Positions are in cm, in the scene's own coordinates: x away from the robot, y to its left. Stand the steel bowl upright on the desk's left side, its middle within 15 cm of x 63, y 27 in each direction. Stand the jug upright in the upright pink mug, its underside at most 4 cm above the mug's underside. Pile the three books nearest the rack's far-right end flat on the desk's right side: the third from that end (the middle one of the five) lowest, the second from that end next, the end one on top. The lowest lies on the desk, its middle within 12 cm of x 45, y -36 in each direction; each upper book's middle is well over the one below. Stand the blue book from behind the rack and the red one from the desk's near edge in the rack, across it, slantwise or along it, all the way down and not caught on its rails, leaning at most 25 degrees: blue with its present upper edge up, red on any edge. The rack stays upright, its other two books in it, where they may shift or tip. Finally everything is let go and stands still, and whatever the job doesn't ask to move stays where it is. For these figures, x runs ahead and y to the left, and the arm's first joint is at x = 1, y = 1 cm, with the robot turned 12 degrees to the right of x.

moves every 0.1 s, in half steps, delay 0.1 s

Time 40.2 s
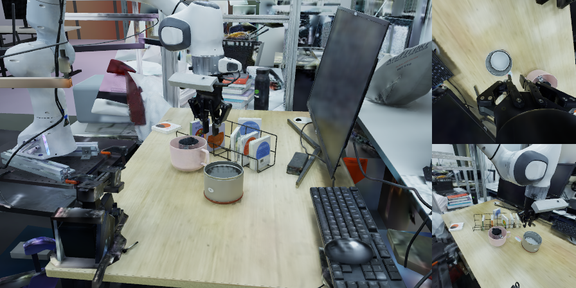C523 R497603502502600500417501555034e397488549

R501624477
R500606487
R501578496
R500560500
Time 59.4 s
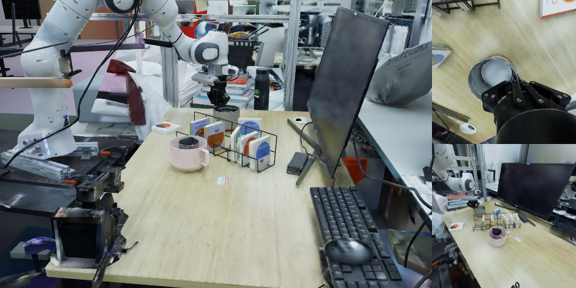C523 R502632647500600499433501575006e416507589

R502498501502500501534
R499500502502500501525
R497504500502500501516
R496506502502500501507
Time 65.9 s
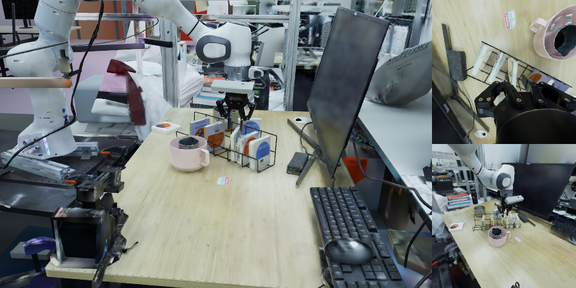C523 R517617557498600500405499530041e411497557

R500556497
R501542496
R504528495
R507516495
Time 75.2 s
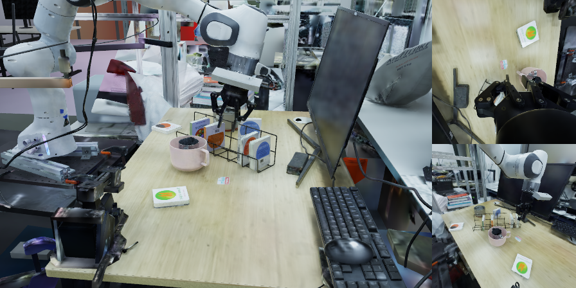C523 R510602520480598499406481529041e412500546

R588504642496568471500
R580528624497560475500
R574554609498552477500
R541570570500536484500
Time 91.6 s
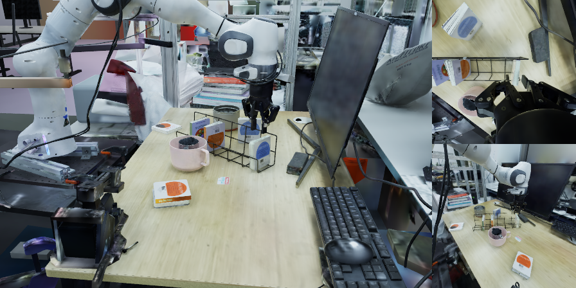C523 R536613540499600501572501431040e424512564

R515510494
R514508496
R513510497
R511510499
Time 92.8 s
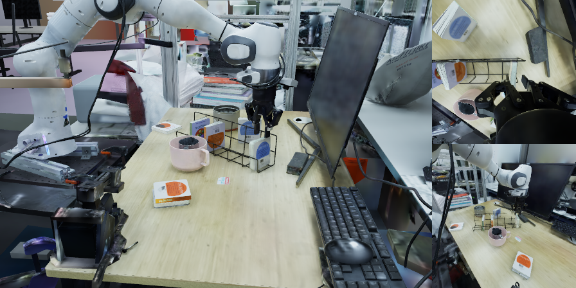C523 R538615539500600500571500430040e426515564

R494498501
R496498502
R496498502
R497498500
R497498500
R497498500
R497498500
R497498500
R497498500
R497498500
R504510501500502500500
R510522500500504500500
R510532500
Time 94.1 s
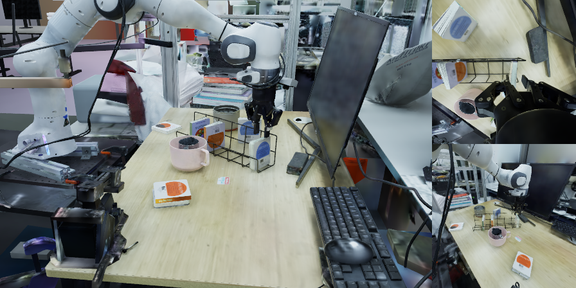C523 R538615539500600500571501430040e426515564

R508540499
R510546498
R511548499
R510546498
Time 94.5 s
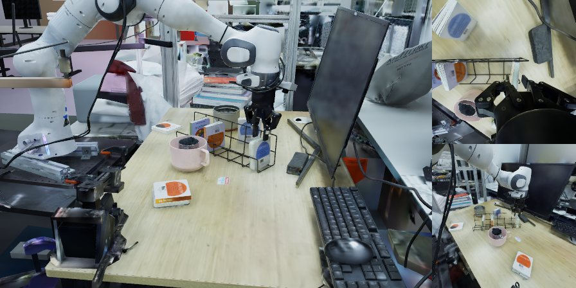C523 R537619539498600501571502430040e427516564

R508546499498504496500
R510536498497504495500
R511528499497504495500
R513520500498502496500
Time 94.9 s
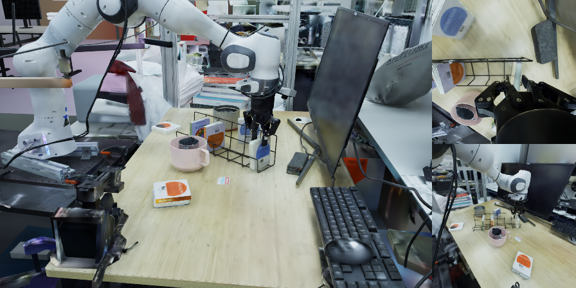C523 R536623539497600501571503429040e427518564

R512514502
R512514502
R512514502
R512514502
R508512499
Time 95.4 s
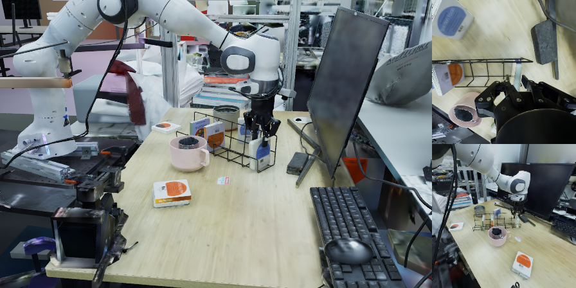C523 R537624539498600501571502429040e428518564

R506506499
R504502498
R501496498
R501496498
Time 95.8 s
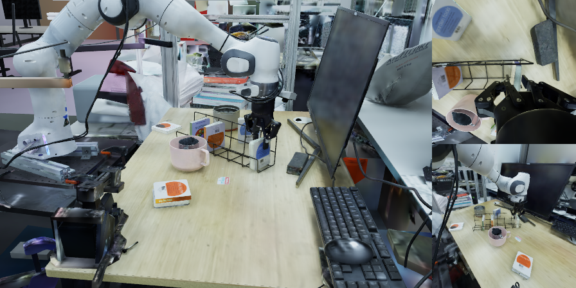C523 R538626539499600500570501429040e428519564

R501496498
R501496498
R501496498
R501496498
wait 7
R497500500500500500461
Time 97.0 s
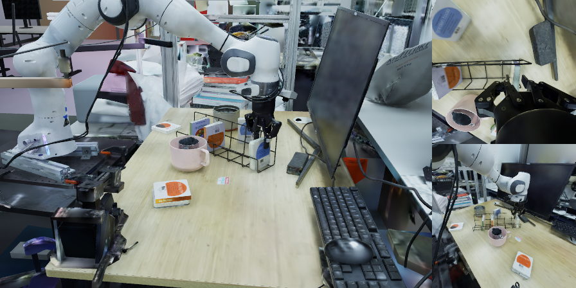C523 R538625539500600500570500429040e428519564

R497500500500500500461
R497500500500500500463
R497500500500500500473
R497500500500500500482
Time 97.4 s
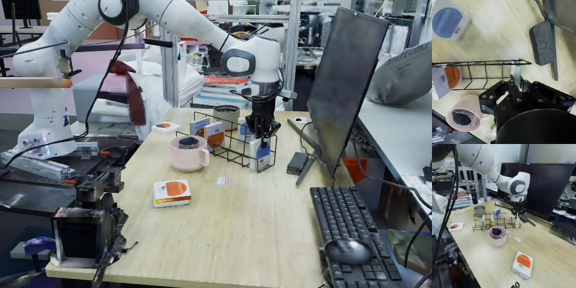C523 R538625539500600500570500429017e428519564

R497500500500500500483
R497500500500500500483
R497500500500500500483
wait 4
R492478501
R485454503
R487428503
R489408504
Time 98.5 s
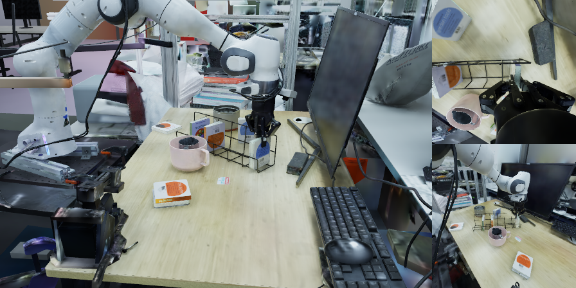C523 R538623539500600500570500429017e427518564

R489390504
R490382502
R492374501
R494370498
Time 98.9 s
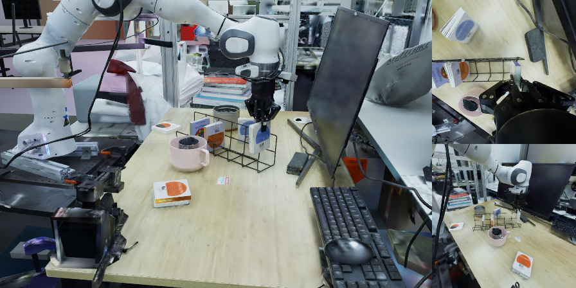C523 R537609539500600501570500429017e424512564

R476386475500490510490
R457406455503478518490
R429448422506462528490
R413482398511448534490
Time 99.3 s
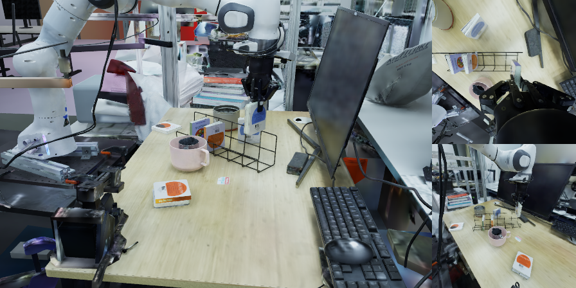C523 R530591535492600501575506434017e420507561

R397508385514440537490
R392518386517436539490
R391522390516434541490
R390522395516432541490
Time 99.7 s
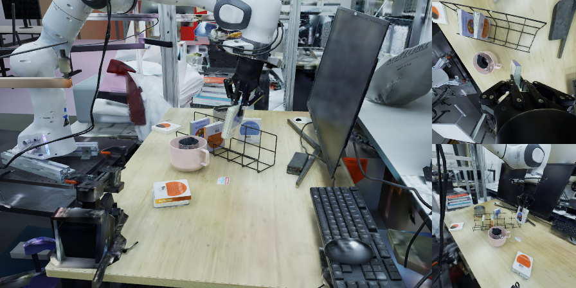C523 R514592519474597503585524454017e420507555

R391522396517432542490
R391522396517432542490
R388524396517434542490
R385528394517436542490
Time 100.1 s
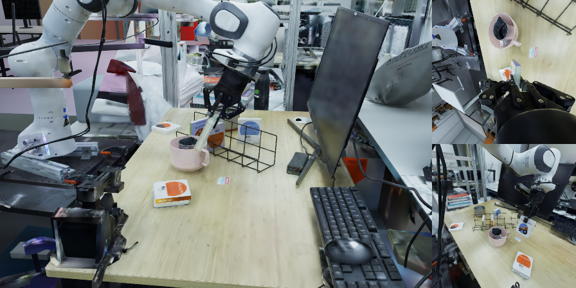C523 R493595500451587496587548488017e420509550

R393542410517446539490
R400554424514456537490
R418574449510470532490
R435592465505480525490
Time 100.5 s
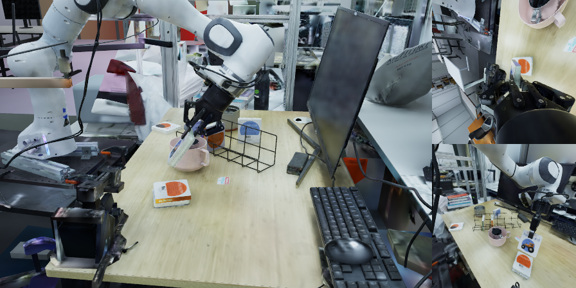C523 R476602488436576489576565509017e421510547

R458590479503486518490
R473582483501490511490
R487564487501492506490
R497548487500492503490
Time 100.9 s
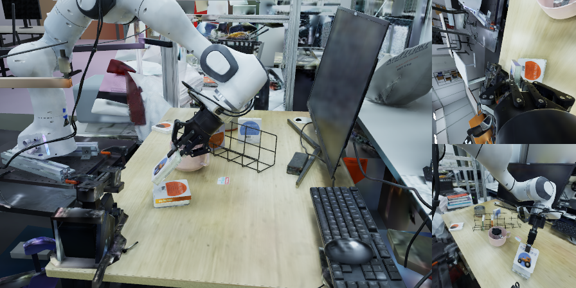C523 R469615486430570487569571512017e423514547

R502540491500494500490
R502536491
R503528493
R506518492
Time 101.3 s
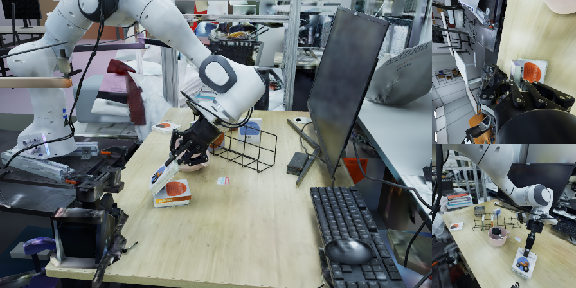C523 R468620486430570487568572513017e424516546

R508510494
R511506493
R511506493
R511506493
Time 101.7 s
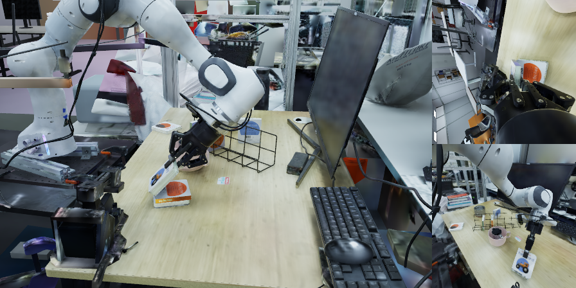C523 R468620486430570487569572514017e424516546

R508504494
R507504495
R503504497
hold
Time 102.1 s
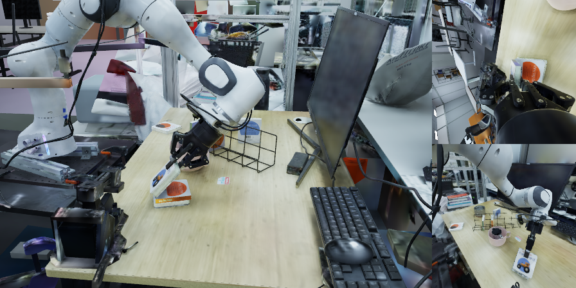C523 R469621485430570485569571513017e424516547

hold
hold
hold
R503500503
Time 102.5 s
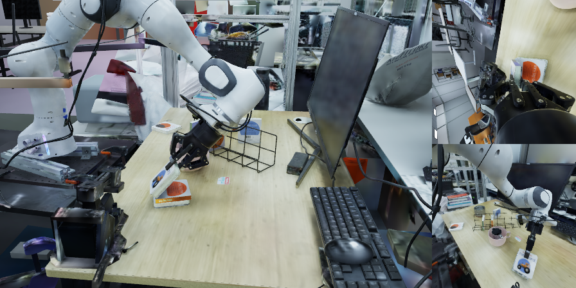C523 R468621485430570485569571514017e424516547

R503498503
hold
hold
hold
hold
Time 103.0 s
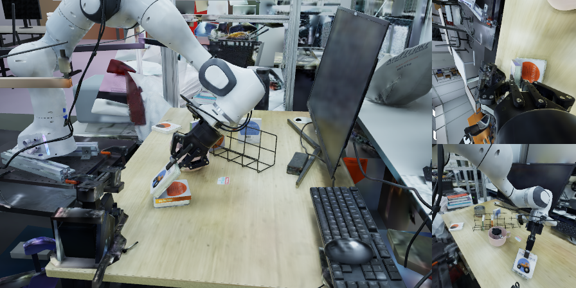C523 R469621485431570485569571514017e424516547

hold
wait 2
R513516500500500500523
R524532499500500500523
R530546501500500500523
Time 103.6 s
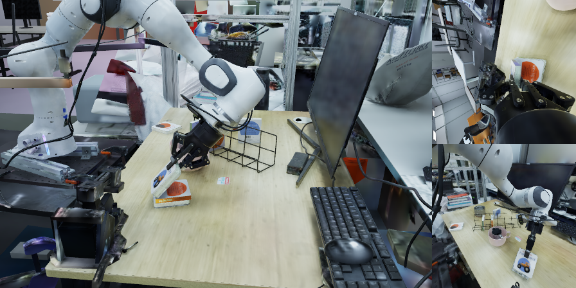C523 R470622485431571485569571514026e425518547

R532556502500500503515
R533554507500500503506
R536546509
R540530512
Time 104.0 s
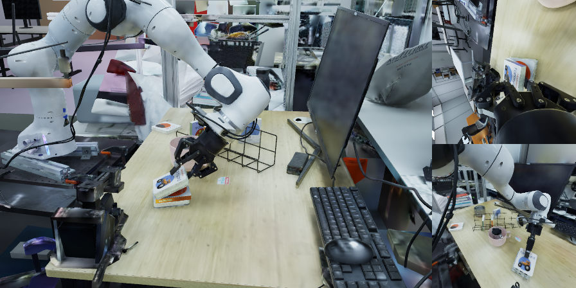C523 R474629486431571485569571515041e428524547

R543516514
R543500514500504500500
R543492514500504497500
R532458511502504488500
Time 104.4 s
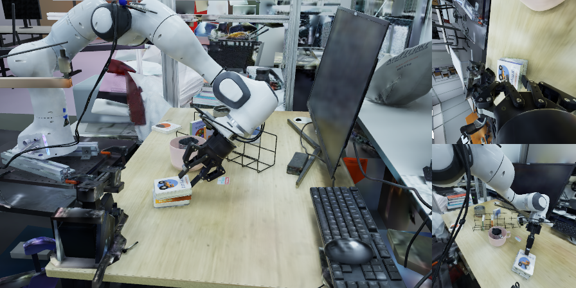C523 R480630488431571485569570516041e430529546

R521426509505504478500
R514380511508502465500
R512344517512500453500
R517340555518486450500
